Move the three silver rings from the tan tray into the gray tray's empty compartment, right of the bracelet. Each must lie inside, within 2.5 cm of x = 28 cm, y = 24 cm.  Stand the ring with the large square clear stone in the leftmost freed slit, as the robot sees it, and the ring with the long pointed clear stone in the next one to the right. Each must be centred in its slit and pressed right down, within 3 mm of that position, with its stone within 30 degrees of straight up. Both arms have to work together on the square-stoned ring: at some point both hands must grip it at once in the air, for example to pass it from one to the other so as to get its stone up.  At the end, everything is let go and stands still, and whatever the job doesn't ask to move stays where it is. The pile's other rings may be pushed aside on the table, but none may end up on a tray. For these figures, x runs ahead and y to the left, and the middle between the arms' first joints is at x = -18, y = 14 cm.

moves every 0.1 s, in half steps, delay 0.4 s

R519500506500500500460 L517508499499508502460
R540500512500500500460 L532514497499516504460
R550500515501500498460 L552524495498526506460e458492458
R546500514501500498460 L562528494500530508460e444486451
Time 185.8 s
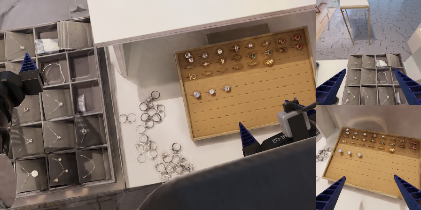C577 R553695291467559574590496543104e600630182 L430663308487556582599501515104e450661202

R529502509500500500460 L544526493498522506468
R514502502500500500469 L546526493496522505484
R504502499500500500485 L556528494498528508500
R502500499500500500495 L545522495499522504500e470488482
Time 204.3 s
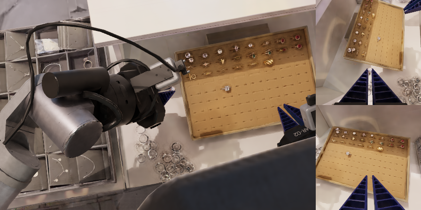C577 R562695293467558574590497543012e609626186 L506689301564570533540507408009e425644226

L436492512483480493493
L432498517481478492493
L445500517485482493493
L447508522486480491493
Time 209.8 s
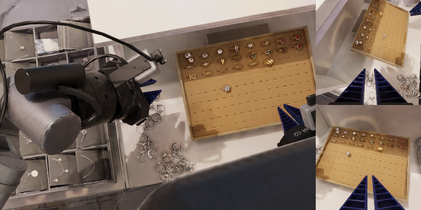C577 R562695293467558574590497543012e609626186 L502688301564569534545503411020e426647223

L569528500513518506500
L565526505513516506500
L560530504511514505500
L552526508509510505500
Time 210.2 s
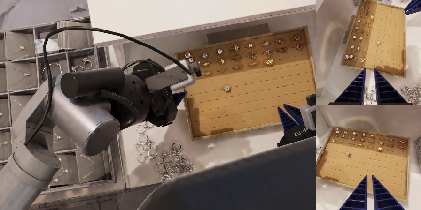C577 R562695293467558574590497543012e609626186 L517694302564569533533514407020e434649227

L540526506505508504500
L534518504505508504500
L526516504503504503500
L522514505
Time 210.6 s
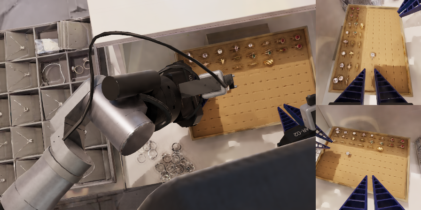C577 R562695293467558574590497543012e609626186 L528698303565569533523523405020e441651231

L513514504e498488520
L509512505e494484521
L506512506
L507512504
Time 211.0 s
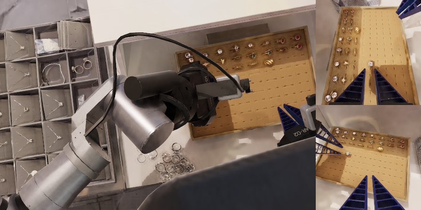C577 R562695293467558574590497543012e609626186 L535702304565569532519526405020e446651233

L510510503500502500500
L510510503
L508506502e495488515
L504502501e491488514
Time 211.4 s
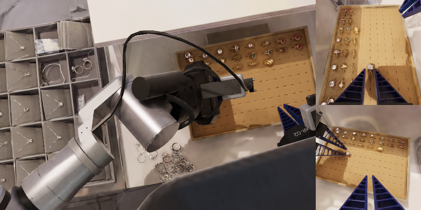C577 R562695293467558574590497543012e609626186 L537704305565569532519526405020e447649236

hold
hold
hold
L500502500500500500480
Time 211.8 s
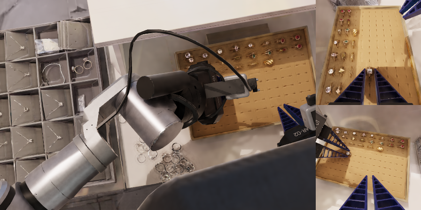C577 R562695293467558574590497543012e609626186 L539705305565569532519526405020e447649237

L500502500500500500480
L498500499500500500491
L498500499502500501491
L500500500502500501491
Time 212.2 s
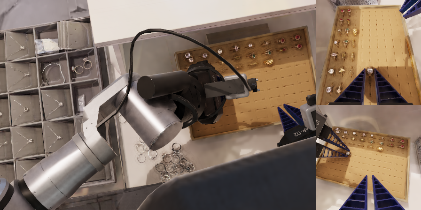C577 R562695293467558574590497543012e609626186 L538705306565569532518526405015e447648238

hold
hold
L501490496
L500480494
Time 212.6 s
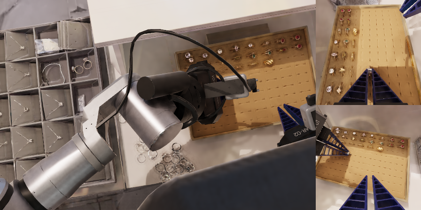C577 R562695293467558574590497543012e609626186 L538705306565569532518527405010e447648238

L502464492
L504456489
L504468493e488488511
L502486501e491490510
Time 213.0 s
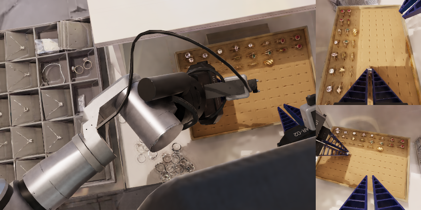C577 R562695293467558574590497543012e609626186 L538705305565569532518527405010e446648238

hold
hold
hold
L478490497496496499491
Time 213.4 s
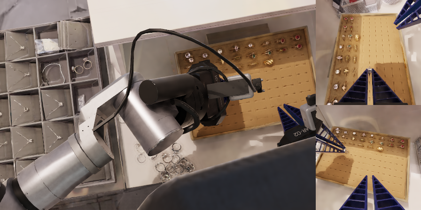C577 R562695293467558574590497543012e609626186 L539699304565569532519527405010e444647239

L453484496491492495491
L434480497489488495491
L432480496489486495491
L433476494489486495491
L431478494489486495491
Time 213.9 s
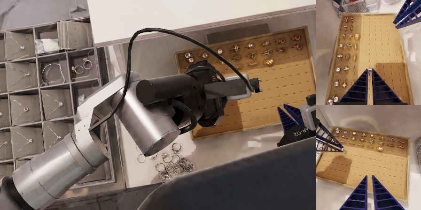C577 R562695293467558574590497543012e609626186 L536697303565569532520525405010e442646238

L430476495491486495491
L428478495489484495491
L457486497495490496491
L457488497495492496491
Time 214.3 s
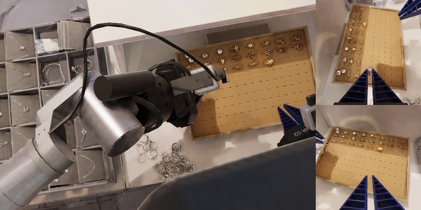C577 R562695293467558574590497543012e609626186 L522693302565569532530516406010e432644234

L445482494491490495491
L425478498489484496491
L457486497493490496491
L456488501493490496491e486496479
